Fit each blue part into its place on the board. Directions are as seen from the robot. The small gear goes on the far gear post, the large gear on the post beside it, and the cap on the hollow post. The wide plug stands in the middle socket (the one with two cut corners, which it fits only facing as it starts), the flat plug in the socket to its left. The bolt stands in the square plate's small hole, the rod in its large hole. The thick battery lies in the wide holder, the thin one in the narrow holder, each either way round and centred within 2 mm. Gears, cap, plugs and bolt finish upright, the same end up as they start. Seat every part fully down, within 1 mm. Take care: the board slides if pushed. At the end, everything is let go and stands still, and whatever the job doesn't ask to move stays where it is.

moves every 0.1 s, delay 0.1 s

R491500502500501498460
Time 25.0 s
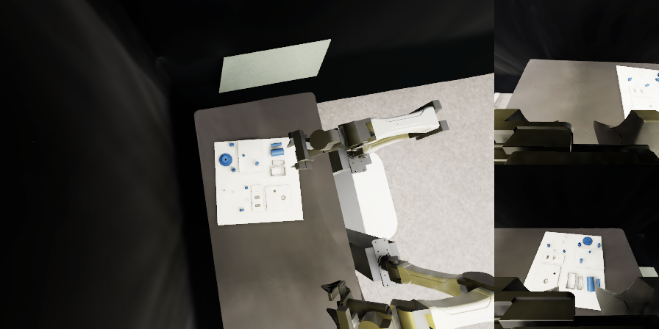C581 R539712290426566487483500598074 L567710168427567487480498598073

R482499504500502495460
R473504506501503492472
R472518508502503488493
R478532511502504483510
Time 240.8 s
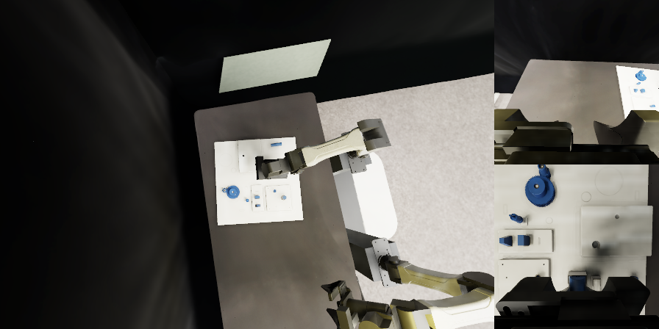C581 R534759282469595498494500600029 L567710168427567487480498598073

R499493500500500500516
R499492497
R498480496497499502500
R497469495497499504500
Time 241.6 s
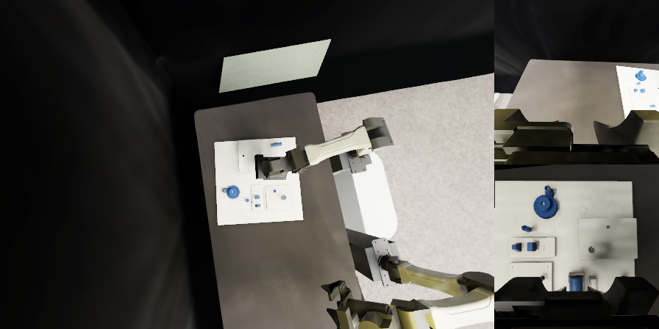C581 R530748282460592498494500600044 L567710168427567487480498598073

R507480528499497503500
R510493538500496501486
R513502539500494500486
R513504542500493501494
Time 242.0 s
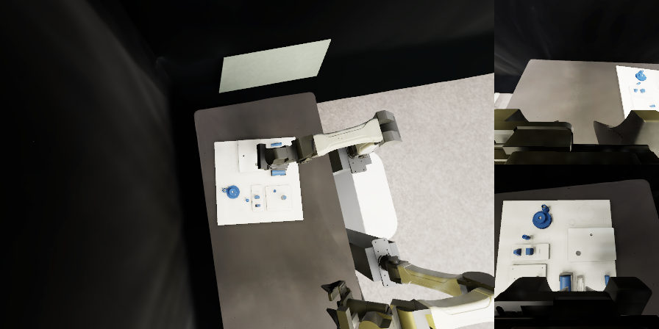C581 R530744292456590500496498600029 L567710168427567487480498598073

R508499529499493502507
R503496528499493504500
R501496528498492505500
R502499531498492505500
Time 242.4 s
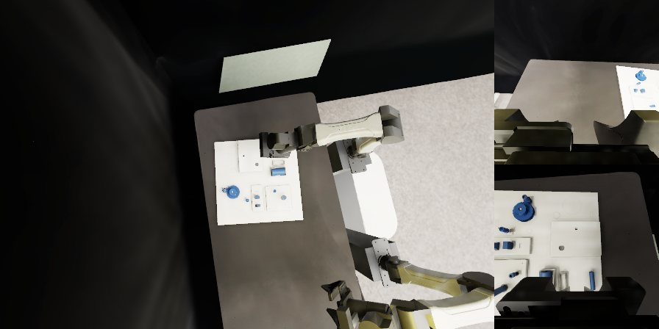C581 R532747303457590501494496600029 L567710168427567487480498598073

R503504530498494503500
R502507521498493502500
R502509512498493501500
R502508507498493501500
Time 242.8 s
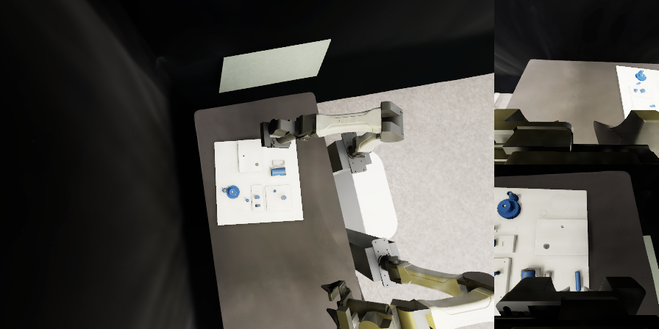C581 R532749314455589501493496600029 L567710168427567487480498598073

R503510503497495498500
R505512500497495497500
R506514499497496495500
R506516499496497494500
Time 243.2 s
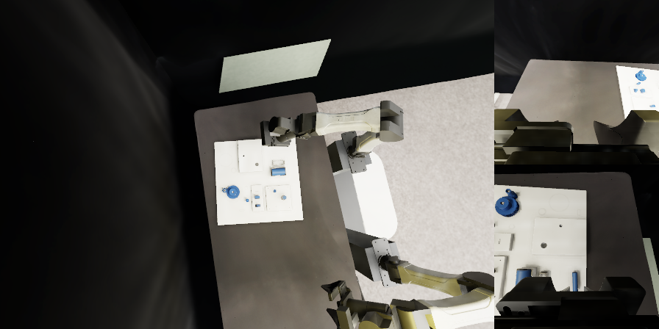C581 R532750315455589500491495600029 L567710168427567487480498598073

R509517498496497493500
R511515498496497493500
R512513498496497493500
R512512498496497493500
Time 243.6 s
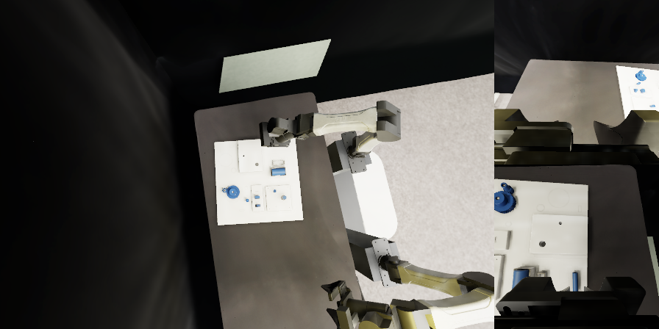C581 R533752315457590500491496599029 L567710168427567487480498598073

R512512498496497493500
R512511498496498494500
R512510498496498494500
R512510498496498494500
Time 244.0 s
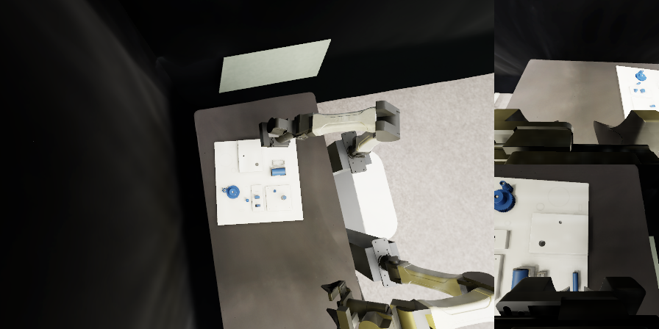C581 R533753315458591499490497599029 L567710168427567487480498598073

R511509498497498494500
R510507498498498495500
R507504498499498497500
R503501499
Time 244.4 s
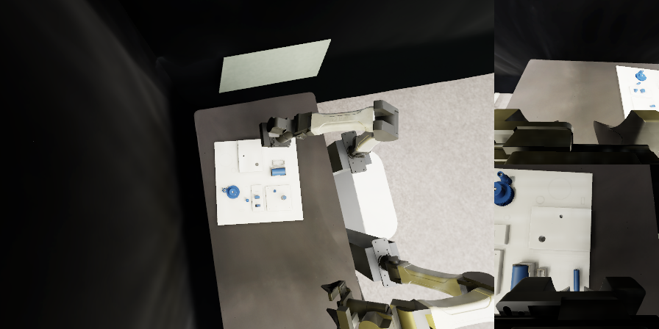C581 R535755314462593496488500599029 L567710168427567487480498598073

hold
R498499501
R498499501
R498499501
R498499501
R498499501
R498499501
R498499501
R498499501
R498499501
hold
R498499501
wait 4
R490499501501500504500
R482498501501500507500
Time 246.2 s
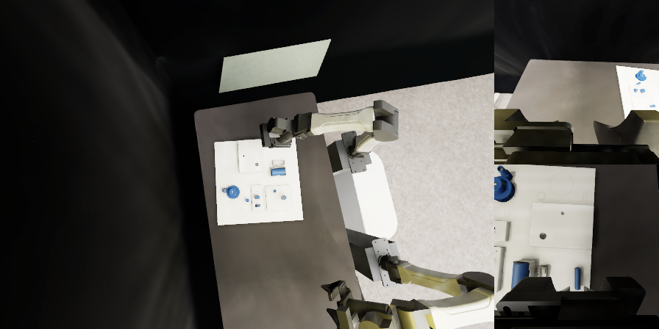C581 R536755314463593495488500599029 L567710168427567487480498598073

R478500501501500508500
R477503500501500508500
R485507499501500505500
R491509499500500501500
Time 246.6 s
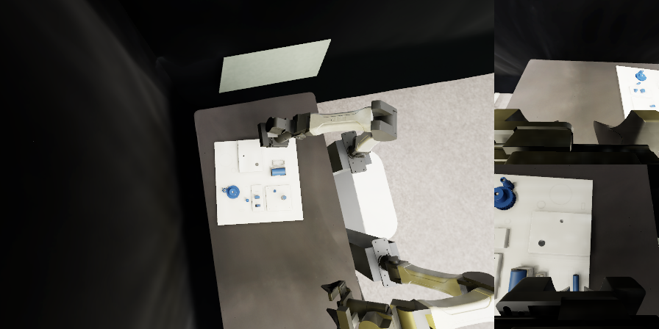C581 R531756315457590496488499599029 L567710168427567487480498598073

R498510498500500498500
R503512497500500496500
R504510497500500496500
R505508497500500496500
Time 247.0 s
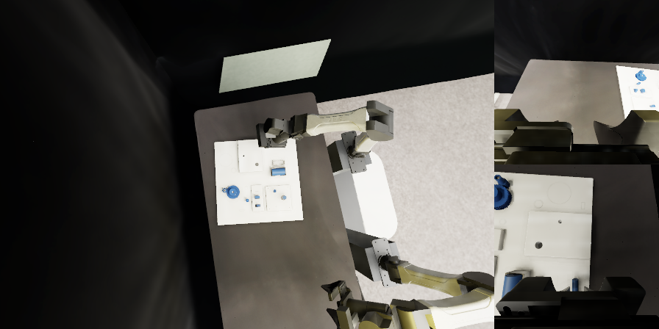C581 R530759315458591496488499599029 L567710168427567487480498598073

R507509497500500496500
R507509497499500496500
R507507496499500496500
R507507497500500496500
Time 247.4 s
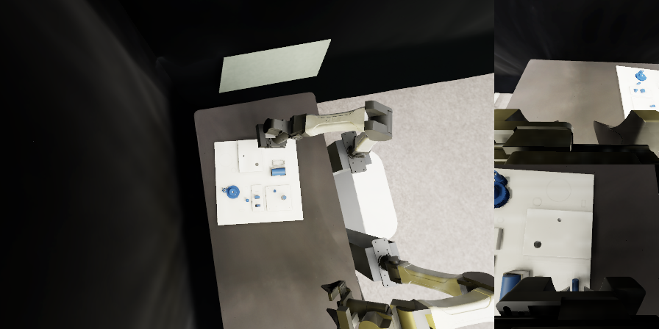C581 R531760315459591496488499599029 L567710168427567487480498598073

R507506497500500496500
R506506497500500497500
R506505497500500497500
R506505497500500497500
R506504498
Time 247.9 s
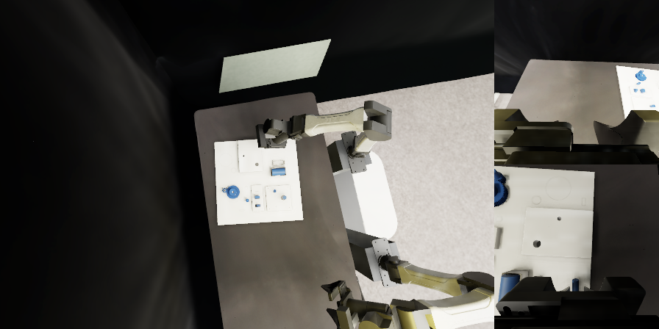C581 R531760315460592495488500599029 L567710168427567487480498598073

R505503498
R504502499
R502501499
hold
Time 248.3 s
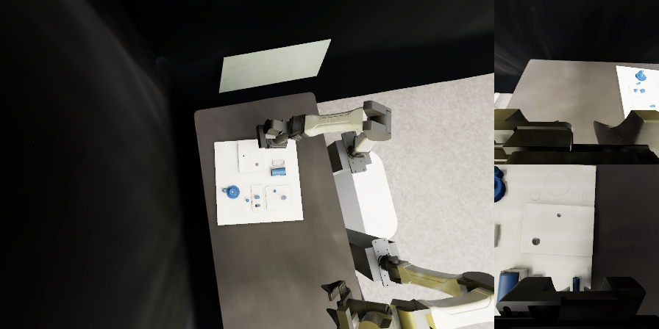C581 R532761315462592495488500599029 L567710168427567487480498598073

hold
hold
R500500500500500500471
R499499500500500500471
R499499500500500500484
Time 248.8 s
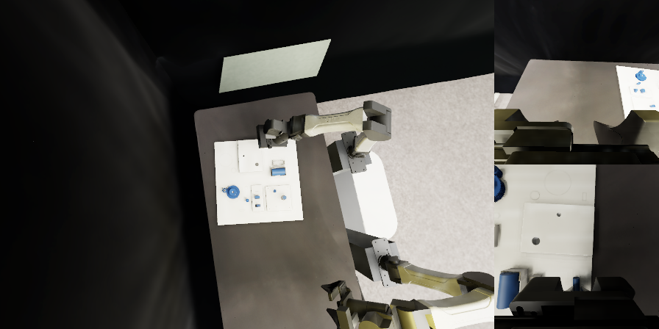C581 R532761315462592495488500599011 L567710168427567487480498598073

R499498500500500500490
R499498500500500500490
R499498500500500501490
R497490500500500502490
R494481500500500504490
R493472501501500506490
R492463501501500507490
R491458496501500506490
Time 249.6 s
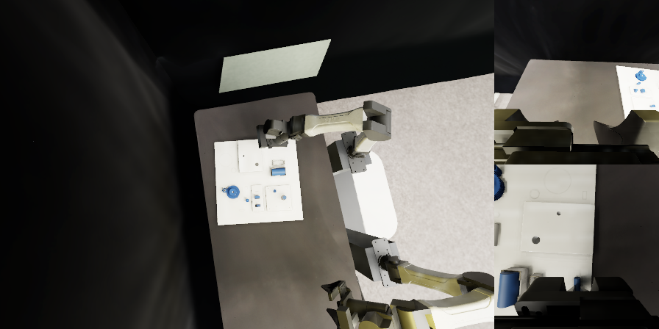C581 R534761314464593495488501599011 L567710168427567487480498598073

R489454492501501506490
R488460485501501503490
R492468480500502499490
R496476476500503496490
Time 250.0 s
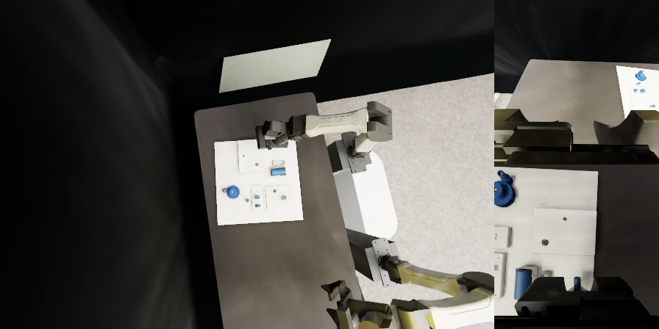C581 R532754310465594495488501599011 L567710168427567487480498598073

R498483474500504493490
R499490470500505491490
R500492468501505491490
R500491477501505494490
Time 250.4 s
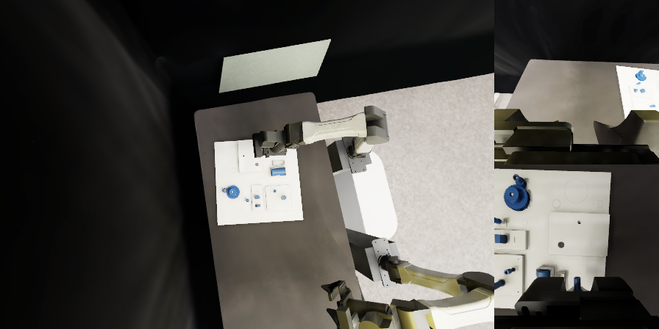C581 R532751300474596496490502599011 L567710168427567487480498598073

R498491481500504497490
R497493485500504499490
R494495485500503501490
R492495487
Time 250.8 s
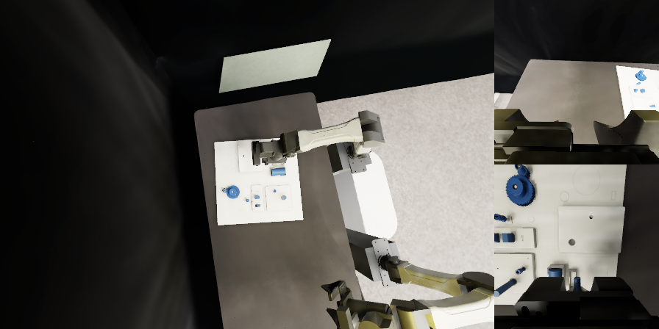C581 R534752294480598497492501600011 L567710168427567487480498598073

R492496492500501502490
R491498498500501502490
R491497501
R491498501501501502490
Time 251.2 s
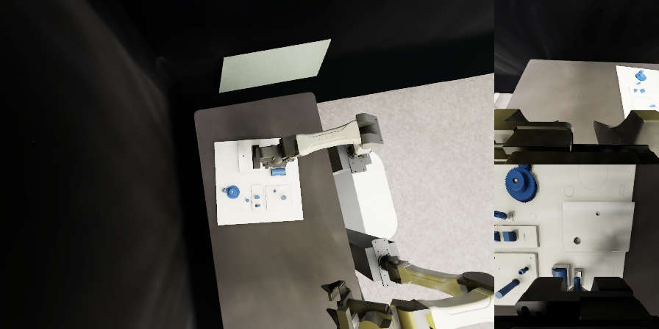C581 R535754292482598497493502600011 L567710168427567487480498598073

R492499501501501501490
R492499501
R493500500
R493498500500500502490
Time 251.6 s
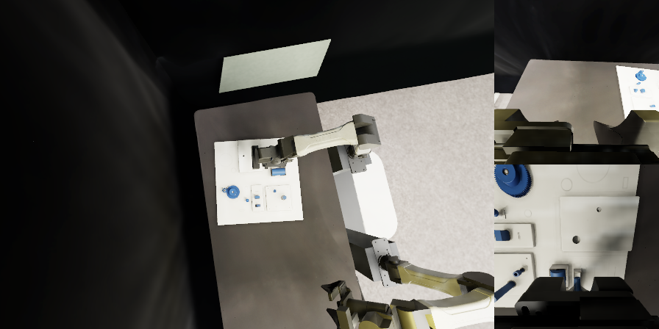C581 R535755293484599498493501600011 L567710168427567487480498598073

R493497500
R493497500
R493496500
R493496500
R493496500
R493496500
R493496500
R493496500
R494497500
R496498500
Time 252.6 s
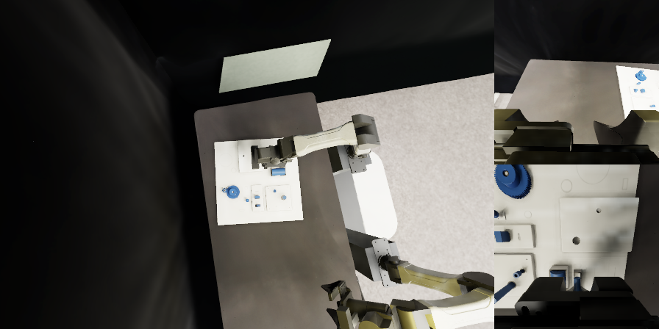C581 R534755293484599498493501600011 L567710168427567487480498598073

R497499500
R497500500
R498500500
hold
hold
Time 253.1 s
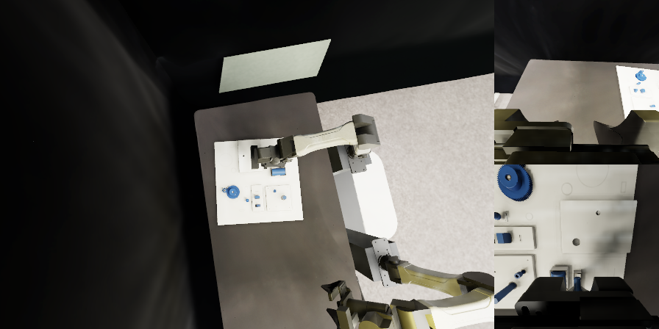C581 R534755293483598498493501600011 L567710168427567487480498598073

R500505500500501499490
R501509501500502498490
R501511501501502497490
R502511501501502497490
R502507500
R501503500
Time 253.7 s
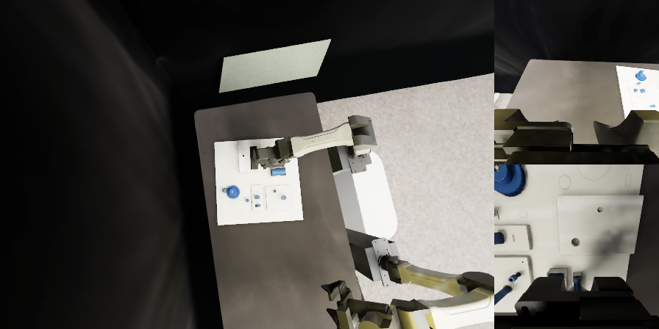C581 R534758293486599499494500600011 L567710168427567487480498598073

hold
hold
R497501500
R493501500
R490500499
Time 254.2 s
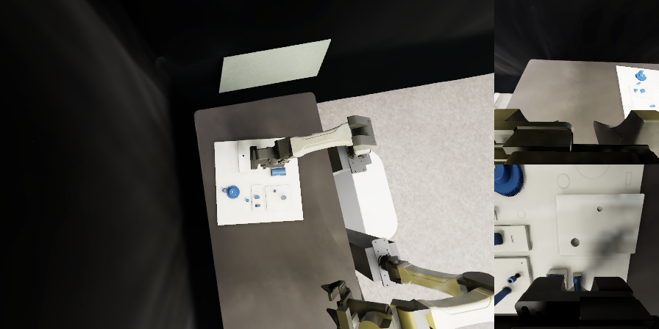C581 R534758293486599499495500600011 L567710168427567487480498598073

R487500499
R487500499
R487501499499500506490
R486501499499500510490
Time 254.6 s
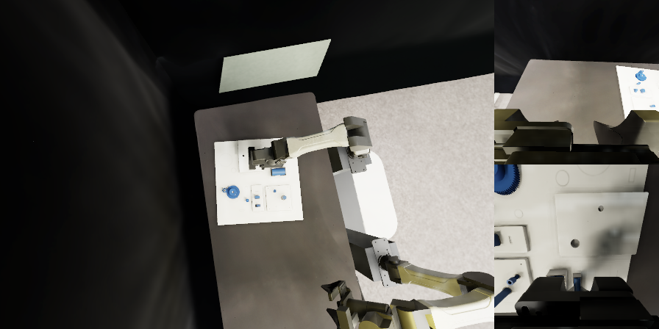C581 R534758293490599500495500600011 L567710168427567487480498598073

R487502499498500515490
R487503499498500520490
R487498499498500523490
R487496499498500523490
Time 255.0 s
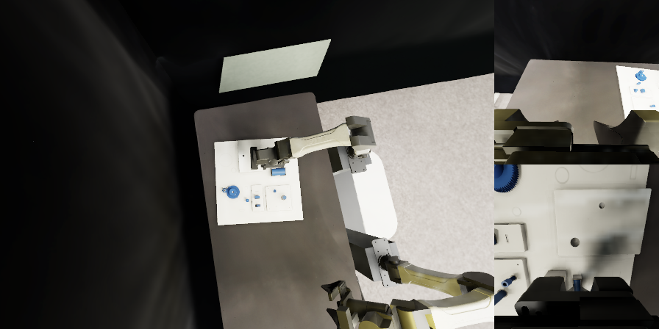C581 R535761293481598499495501600011 L567710168427567487480498598073

R490497500499500520490
R492498500499500517490
R492498500500500513490
R492498500500500510490
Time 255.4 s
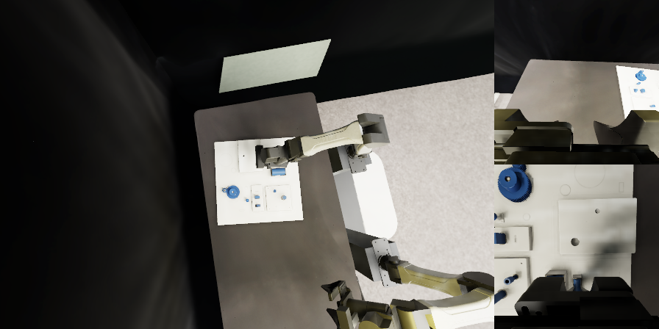C581 R534761293469595497495502600011 L567710168427567487480498598073

R492499500501500507490
R492499500501500507490
R492499500501500507490
R492499500500500507490
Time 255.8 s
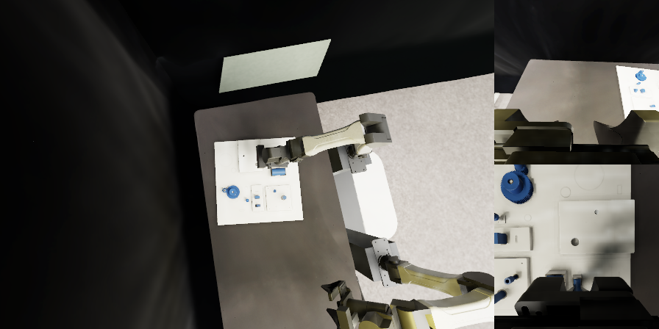C581 R534761293468595497495501600011 L567710168427567487480498598073

R492499500500500506490
R492499500500500506490
R496498500500500503490
R499498500500500500490
R499496500500500500516
R499495500500500501516
R499493500500500501515
R500492500
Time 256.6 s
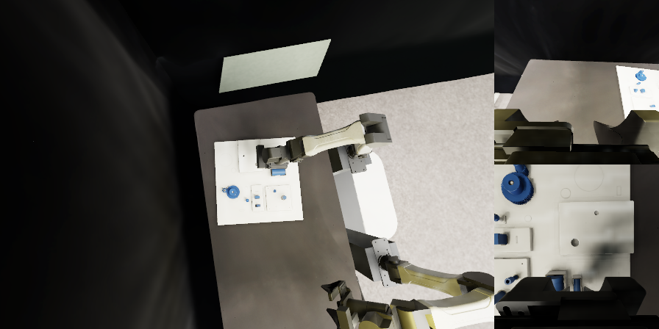C581 R534760293468595498495501600026 L567710168427567487480498598073

R498481499499500502500
R497470499499500504500
R499460500499500505500
R504453500499500505500
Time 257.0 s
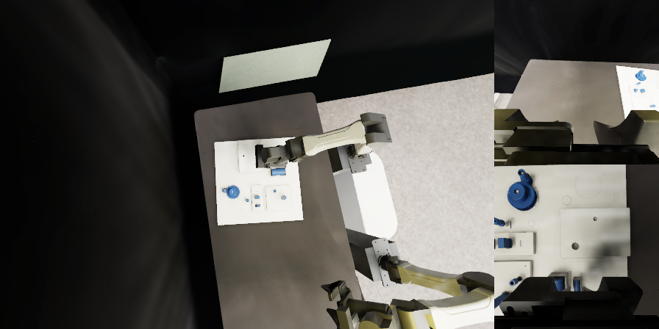C581 R531757292465594497495501600025 L567710168427567487480498598073

R508448503499498508500
R510447506498496511500
R513454510498493514525
R515463512499490515525
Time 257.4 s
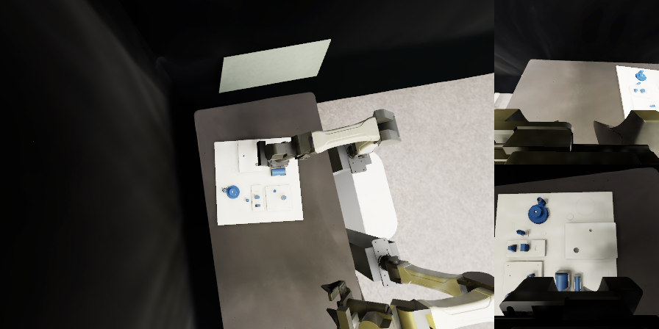C581 R531745293457590496494502600031 L567710168427567487480498598073

R518475515499489515513
R517483514498487516500
R514485512497486518500
R511483511497485520500
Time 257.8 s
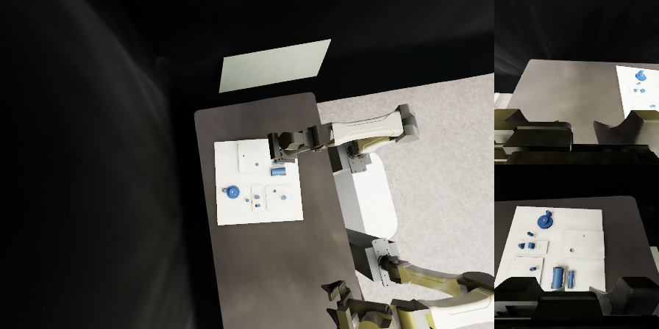C581 R535737299443582493487500599050 L567710168427567487480498598073

R510481511498484522500
R509481510498483522500
R507485505499485517500
R506493501498487511500
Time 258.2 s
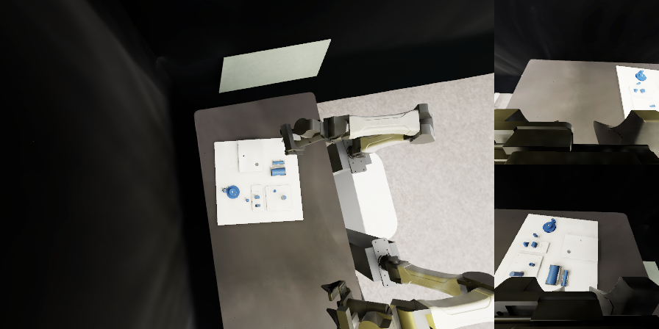C581 R538733305431571487480498598050 L567710168427567487480498598073

R506501498498489506500
R510507499498491502500
R512508500498492501500
R512506499498493502500
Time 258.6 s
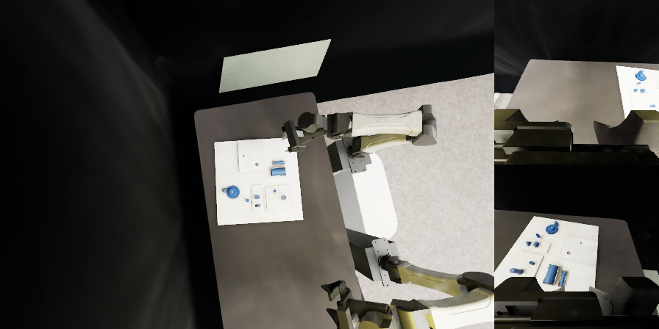C581 R538734306429568482473498596050 L567710168427567487480498598073

R512506499498493502500
R512505499498494502500
R511503499499494502500
R509501497499494502500
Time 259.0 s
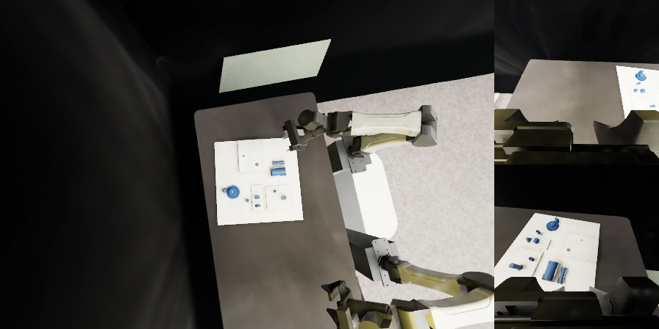C581 R540736308430568480472499596050 L567710168427567487480498598073

R508500496499495502500
R508499495499495502500
R508499496498496502500
R508499496498496502500
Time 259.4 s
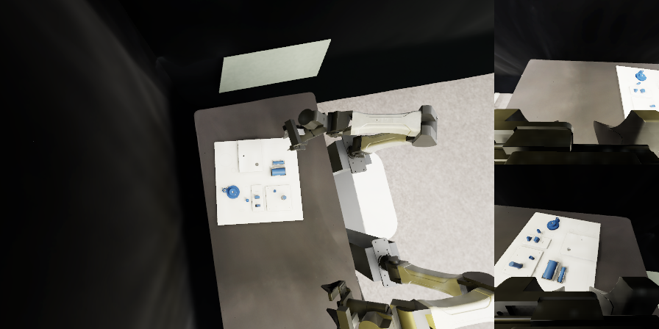C581 R540736308430568479470499595050 L567710168427567487480498598073

R508500496498496502500
R507499496499497501500
R504500497
R502500498
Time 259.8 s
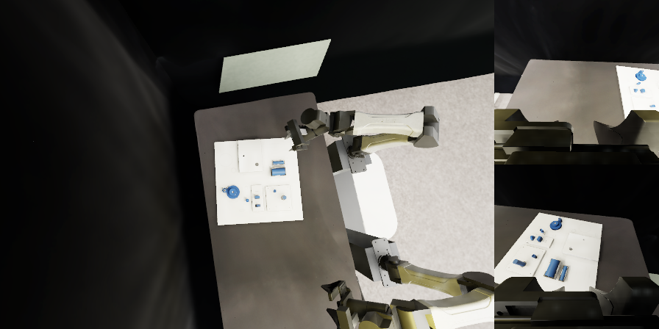C581 R542736307429567476468500595050 L567710168427567487480498598073

R502502499
R502502500
R501502500
hold
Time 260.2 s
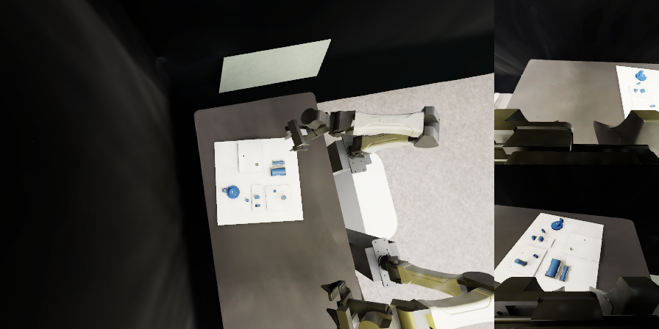C581 R542736307429567475467500594050 L567710168427567487480498598073

hold
hold
hold
hold
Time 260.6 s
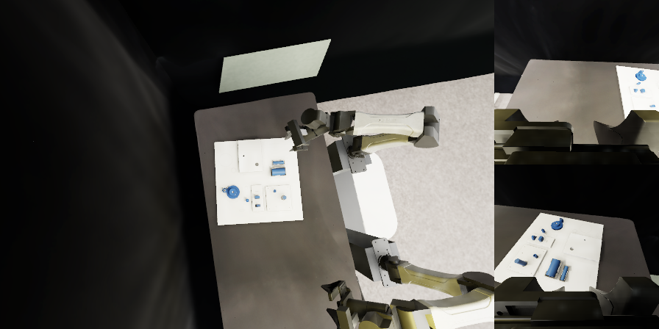C581 R542736307429567475467500594050 L567710168427567487480498598073

hold
hold
hold
hold
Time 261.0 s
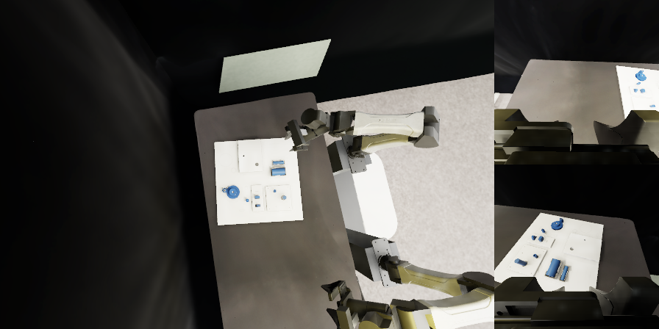C581 R542736307429567475467500594050 L567710168427567487480498598073

hold
hold
hold
hold
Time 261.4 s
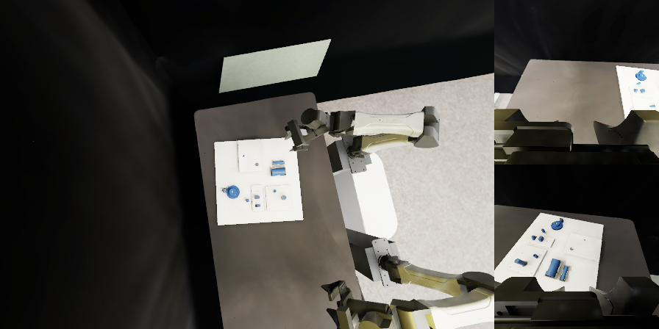C581 R542736307429567475467500594050 L567710168427567487480498598073

done
